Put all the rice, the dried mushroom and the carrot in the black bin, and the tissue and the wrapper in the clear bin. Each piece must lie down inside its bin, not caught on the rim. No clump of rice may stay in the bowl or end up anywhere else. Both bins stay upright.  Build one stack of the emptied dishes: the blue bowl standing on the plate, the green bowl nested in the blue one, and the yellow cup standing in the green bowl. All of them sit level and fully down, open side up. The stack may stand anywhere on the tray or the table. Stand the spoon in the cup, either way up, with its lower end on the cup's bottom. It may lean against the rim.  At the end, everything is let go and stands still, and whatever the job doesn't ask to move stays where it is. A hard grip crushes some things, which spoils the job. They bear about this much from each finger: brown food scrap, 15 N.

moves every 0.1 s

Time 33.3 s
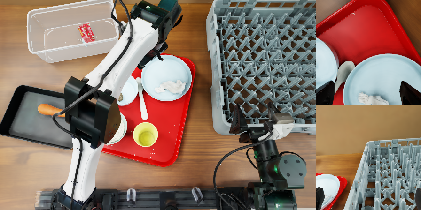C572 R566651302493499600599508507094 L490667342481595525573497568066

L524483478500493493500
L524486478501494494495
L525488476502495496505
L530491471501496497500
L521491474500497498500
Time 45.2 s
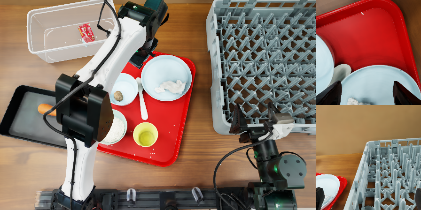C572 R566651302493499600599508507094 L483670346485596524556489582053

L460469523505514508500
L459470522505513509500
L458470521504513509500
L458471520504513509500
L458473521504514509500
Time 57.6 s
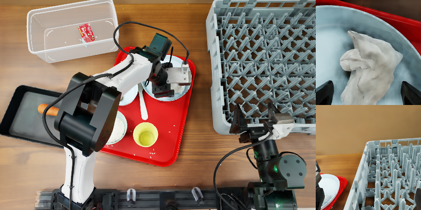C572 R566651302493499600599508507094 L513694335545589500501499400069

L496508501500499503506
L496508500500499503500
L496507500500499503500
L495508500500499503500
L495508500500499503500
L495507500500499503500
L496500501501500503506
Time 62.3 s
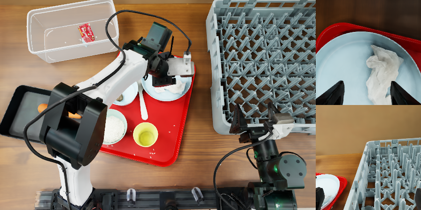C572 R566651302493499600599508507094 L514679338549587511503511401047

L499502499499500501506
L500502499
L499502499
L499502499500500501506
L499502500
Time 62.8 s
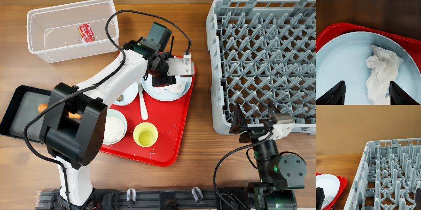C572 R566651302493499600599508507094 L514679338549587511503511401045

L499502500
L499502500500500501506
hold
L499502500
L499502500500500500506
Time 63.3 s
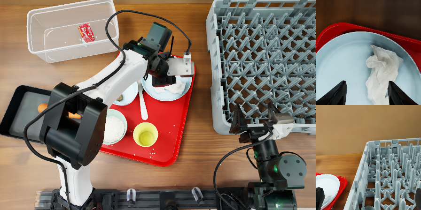C572 R566651302493499600599508507094 L514679338549587511503511401042

hold
hold
L499502499500500501506
hold
hold
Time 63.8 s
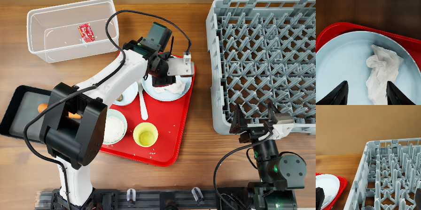C572 R566651302493499600599508507094 L514679338548587511503511401040

L499501500500500500506
hold
hold
L500501499499500500506
hold
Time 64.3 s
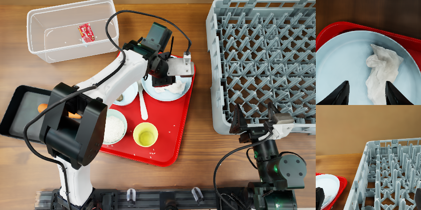C572 R566651302493499600599508507094 L514679338548587511503511401037

hold
L501500499500500500506
L501500499
L500501500
L500500500500500500506
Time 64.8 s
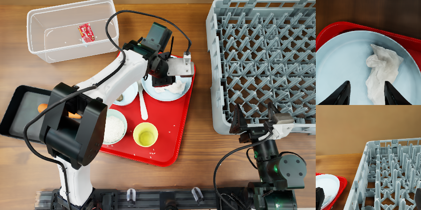C572 R566651302493499600599508507094 L514679338548587511503511401035

hold
hold
L500501500500500500506
hold
hold
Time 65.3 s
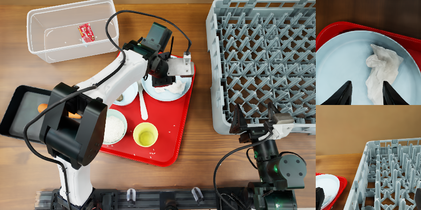C572 R566651302493499600599508507094 L514679338548587511503511401032

L500501500500500500506
hold
hold
L500500500500500500506
hold
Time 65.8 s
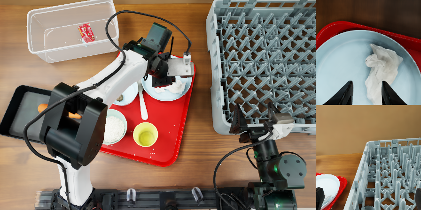C572 R566651302493499600599508507094 L514679338548587511503511401029

hold
L500499500500500500506
hold
hold
L500500500500500500506
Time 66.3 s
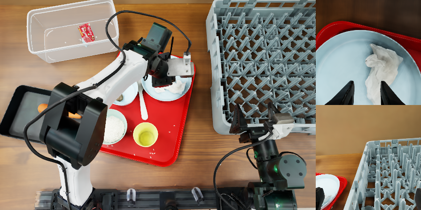C572 R566651302493499600599508507094 L514679338548587511503511401027

hold
hold
L500500500500500500506
hold
hold
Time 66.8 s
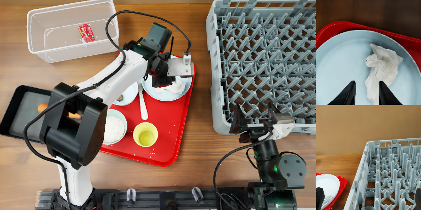C572 R566651302493499600599508507094 L514679338548587511503511401024

L500500500500500500506
hold
hold
L500500500500500500506
hold
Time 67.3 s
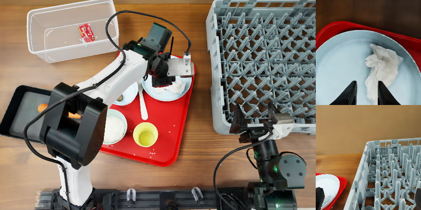C572 R566651302493499600599508507094 L514679338548587511503511401022

hold
L500500500500500500506
hold
hold
L500500500500500500506
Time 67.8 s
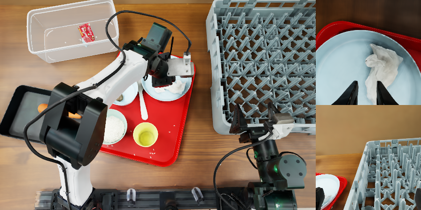C572 R566651302493499600599508507094 L514679338548587511503511401019

hold
hold
L500500500500500500506
hold
hold
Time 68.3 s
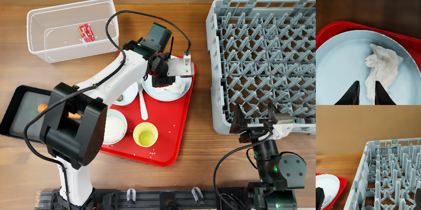C572 R566651302493499600599508507094 L514679338548587511503511401017

L500500500500500500506
hold
hold
L500499500500500500506
hold
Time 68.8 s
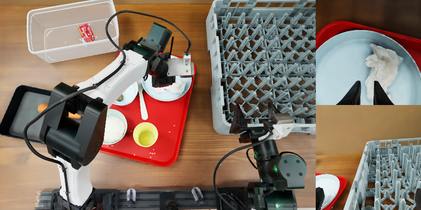C572 R566651302493499600599508507094 L514679338548587511503511401014

hold
L500500501500500500506
hold
hold
L500499500500500500506
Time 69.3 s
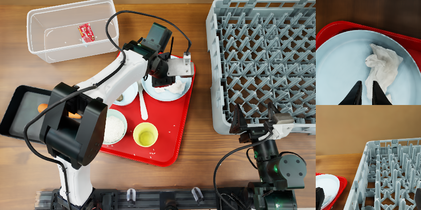C572 R566651302493499600599508507094 L514679338548587511503511401012

hold
hold
L500499500500500500506
hold
hold
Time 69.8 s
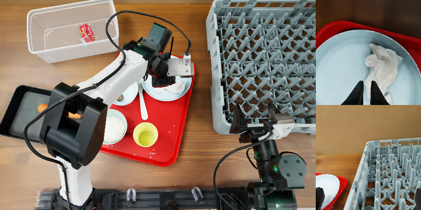C572 R566651302493499600599508507094 L513679338548587511503510401009

L501499501500500500506
hold
L501499501
L501498502501500499506
L501498502
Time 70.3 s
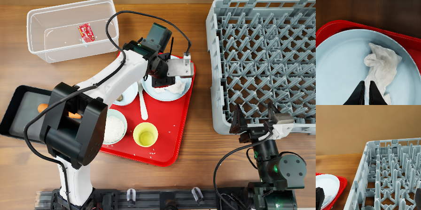C572 R566651302493499600599508507094 L513680337548587510503510401006

L487483497498500501519
L473467493495500502520
L466456494495501502540
L465448499498501500540
L484464503502502498529
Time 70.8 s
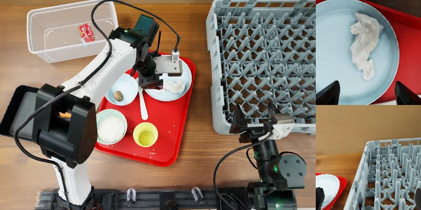C572 R566651302493499600599508507094 L501674333540592497505495400060

L500483505505503496511
L508498503504503497500
L508502501503502497500
L508506498501502498500
L507510495
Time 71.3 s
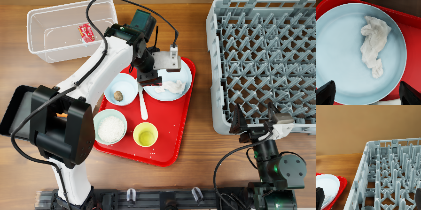C572 R566651302493499600599508507094 L502672336542591502504500400065

L507512493
L506515493
L506516493
L505515493
L504512492
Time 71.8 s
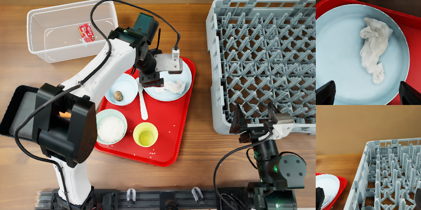C572 R566651302493499600599508507094 L503675336542591502503501400065

L503509493
L503507493
L503506493
L503506493
L503506494
L503505495
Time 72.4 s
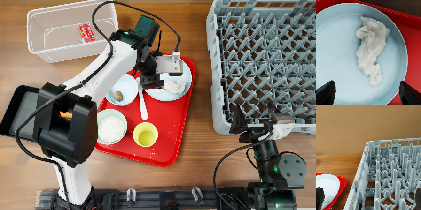C572 R566651302493499600599508507094 L503676335542591501502500400065

L502503497
L501502498
hold
hold
hold
L508513499
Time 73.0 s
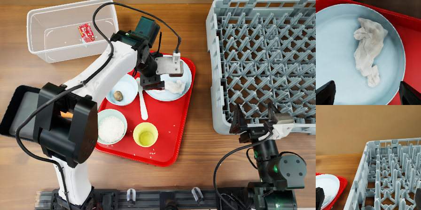C572 R566651302493499600599508507094 L504677334543590500502499400065

L517525498
L519533496
L516533496
L507521499
L504517501
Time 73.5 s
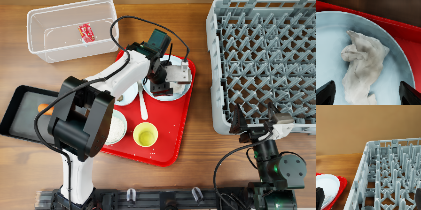C572 R566651302493499600599508507094 L512689333544590499501498400065

L504515503
L504515503
L502515501
L500513502
L499509502
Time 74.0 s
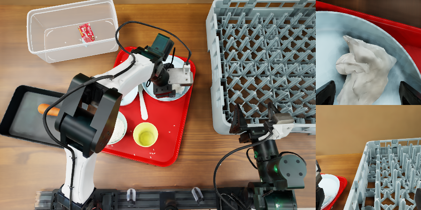C572 R566651302493499600599508507094 L514694333544590499502498400065

L495506503
L493503505
L492502506
L493504505502499502494
L495507505501499502494
L494507504501499502488
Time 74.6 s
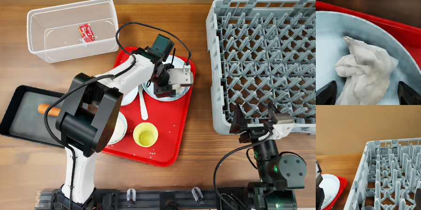C572 R566651302493499600599508507094 L514695334545589499502498400060

L493507503501499503488
L493507503501499503488
L492507503500499503488
L492507503500499503488
L492507503501499503488
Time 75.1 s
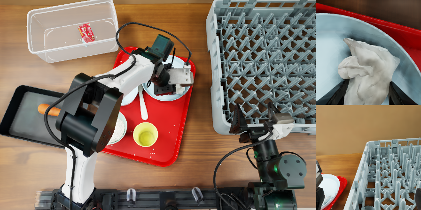C572 R566651302493499600599508507094 L515695334546589499501498400041

L492507503501499504488
L492507502500499503488
L493506502500499503488
L493506502500499503488
L493506502500499503494
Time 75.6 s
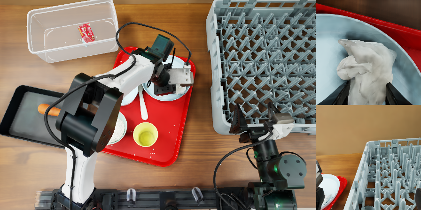C572 R566651302493499600599508507094 L515695334546589499501498400036

L493506502500499503494
L494506502500499503494
L494506502500499503504
L494506502500499503500
L493506502500499503500
L494506502
L494506502
L494506502
L494506502
L494506502
L494506502
L494506502
L494506502
L493506502
L494499503501499502500
L495492504502499502500
L496482506504499501500
L497471508506499500500
L498455512510499498500
L501438514514499495500
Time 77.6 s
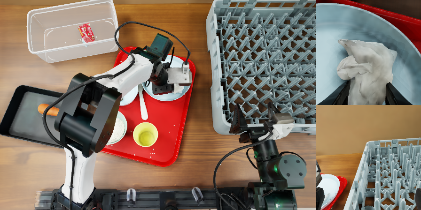C572 R566651302493499600599508507094 L512694335542591502504501400036

L507440511513501493500
L512447506510502492500
L512461502506503492500
L512467500505503493500
L512467500505503493500
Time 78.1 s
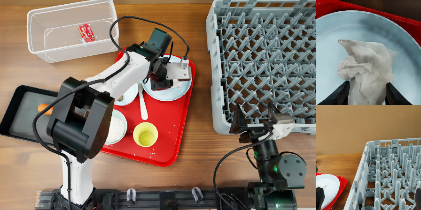C572 R566651302493499600599508507094 L511687337542590508504507400036

L512467500505503493500
L512469500504503493500
L510476499503502494500
L508486499501502496500
L505493500
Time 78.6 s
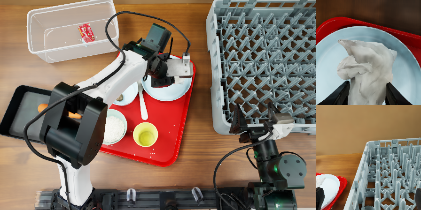C572 R566651302493499600599508507094 L513680337547588510504510401036

L504497501
L503497502
L502498502
L502499502
L501499502
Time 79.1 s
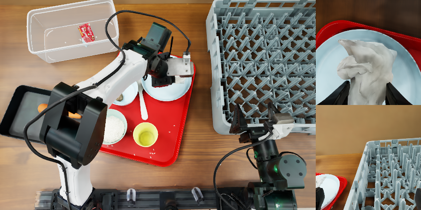C572 R566651302493499600599508507094 L513679338548587511503511401036

hold
L500502499
L500502499
L500502499
L500502499
L499502500
L499502500
L499502500
L482490508500492500500
L464477517500484500500
L450465524500477501500
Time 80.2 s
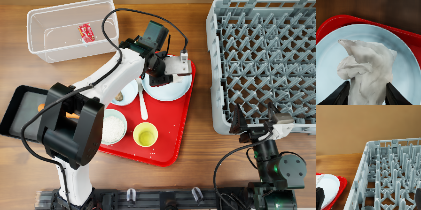C572 R566651302493499600599508507094 L509677339547588511509508401036

L442455531502472501500
L443453533503471500500
L443455531503471500500
L442458530502471501500
L441459530502470501500
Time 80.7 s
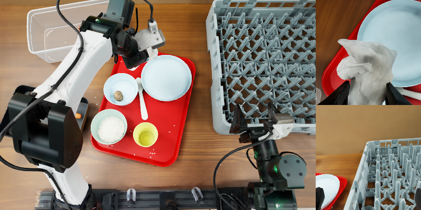C572 R566651302493499600599508507094 L486661349539588526541509409036

L446465527502473501500
L450472524502475501500
L454479520501478501500
L454487520500478501500
L452494520500478501500
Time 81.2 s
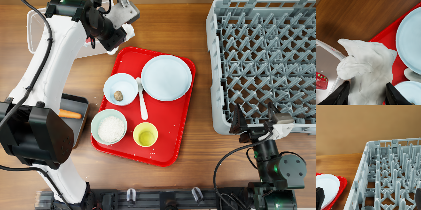C572 R566651302493499600599508507094 L468648357530587539564512424036

L452502520498479502500
L451510519497479502500
L451514519497479502500
L450514518497479501500
L463512514498484501500
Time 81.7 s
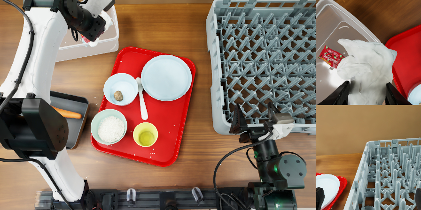C572 R566651302493499600599508507094 L452648364520587544580512441036

L463513513497484501500
L460513515497483501500
L451515517498480501500
L460515512498484502500
L461515512497483502500
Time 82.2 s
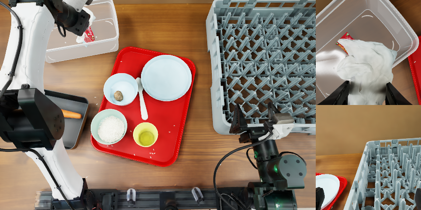C572 R566651302493499600599508507094 L439650368512588546588512455036

L459515515498482501500
L453517516498480501500
L449525515497477501500
L451530514497476501500
L461530511497479501500
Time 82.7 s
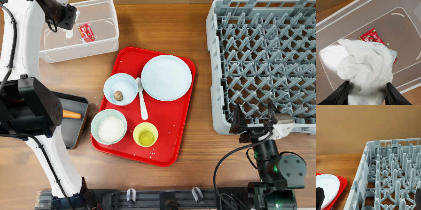C572 R566651302493499600599508507094 L425655373502588547596511474036

L466536510498478501500
L469540511499477502500
L472541507498478502500
L476554501495478501500
L479562498494478501500
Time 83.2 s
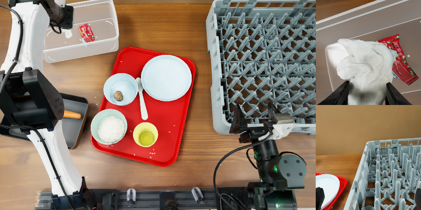C572 R566651302493499600599508507094 L419664378491587549599513495036

L481568497494477501500
L485554494494482501500
L486553493494484501500
L487551496496486501500
L488552496496487501500
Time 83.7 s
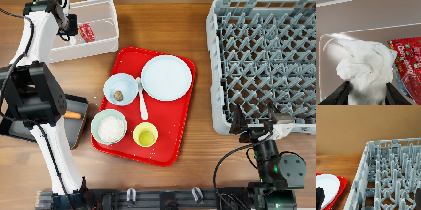C572 R566651302493499600599508507094 L415678380483587546598513512036

L490554492494490501500
L491549491494492501500
L492542492495494501500
L492538492496495502500
L492536491495496502500
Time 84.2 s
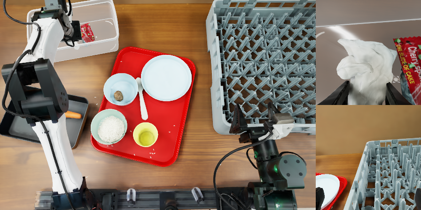C572 R566651302493499600599508507094 L414687380481587545598512517036

L493526493495496501500
L494515496495496501500
L494511497496496501524
L493508500498496502524
L493510499499496502515
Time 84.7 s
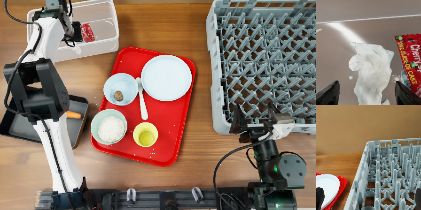C572 R566651302493499600599508507094 L414688380481588543598513517057

L494513497498497502500
L494514497497497502500
L494514497497497502500
L495512497498497501500
L496507498
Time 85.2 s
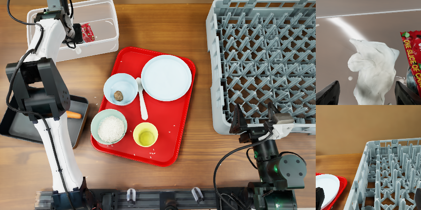C572 R566651302493499600599508507094 L413691379480589541597514518057

L497502499
L498501499
L499501499
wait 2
L501479500503501500500
L502458501507502500500
L508439492507505497500
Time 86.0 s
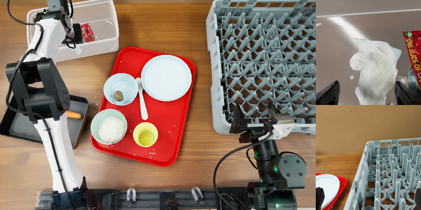C572 R566651302493499600599508507094 L413690379479589541597514519057

L514421484506508493500
L514432488506508494500
L517436486506510492500
L520444476503512490500
L524453466502513489500
